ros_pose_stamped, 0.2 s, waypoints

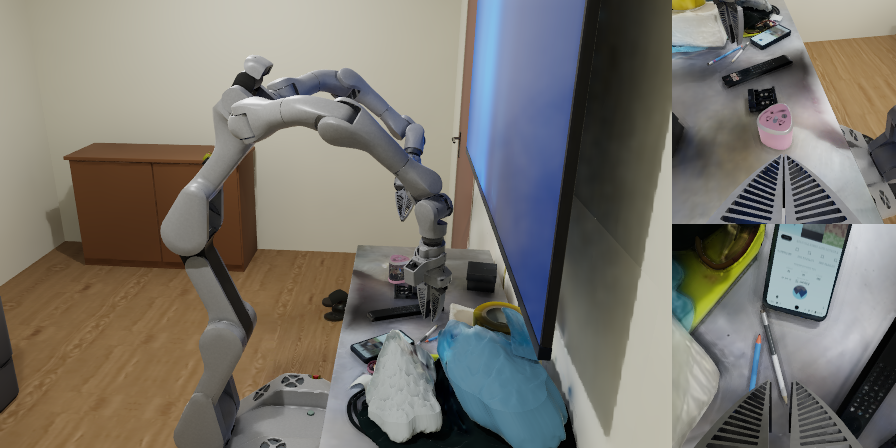R 559 -301 59, 4 13 -99, -75 66 6, 20. L 475 188 179, -11 -66 -74, -99 17 0, 0. Base. Camera 454 -1831 887, -10 93 -34, 99 11 0
right_pose: {position: {x: 0.5595, y: -0.3010, z: 0.0593}, orientation: {x: -0.409, y: 0.910, z: 0.052, w: 0.045}}
right_gripper: {position: 0.0203}
left_pose: {position: {x: 0.4754, y: 0.1878, z: 0.1792}, orientation: {x: 0.603, y: -0.712, z: 0.231, w: 0.275}}
left_gripper: {position: 0.0000}
base: {forward: 0.0000, left: 0.0000, turn_left: 0.000}

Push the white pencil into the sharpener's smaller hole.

right_pose: {position: {x: 0.5641, y: -0.3034, z: 0.0521}, orientation: {x: -0.484, y: 0.875, z: 0.017, w: 0.016}}
right_gripper: {position: 0.0198}
left_pose: {position: {x: 0.4752, y: 0.1879, z: 0.1791}, orientation: {x: 0.604, y: -0.712, z: 0.230, w: 0.276}}
left_gripper: {position: 0.0006}
